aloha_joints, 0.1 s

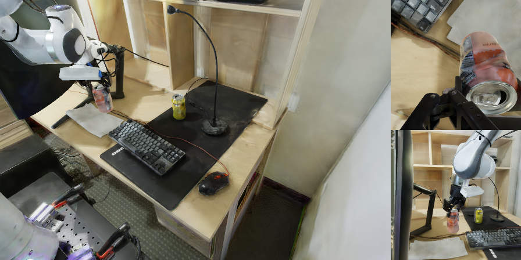R joints 10 12 23 -130 -6 156 1, 498 333 175, 19 15 -97, -58 81 1, 64. Camera 99 -469 627, 61 45 -65, 59 -81 -1
[0.171, 0.204, 0.409, -2.266, -0.111, 2.714, 0.009, 0.72]

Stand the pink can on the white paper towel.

[0.257, 0.277, 0.401, -2.186, -0.197, 2.693, 0.107, 0.72]
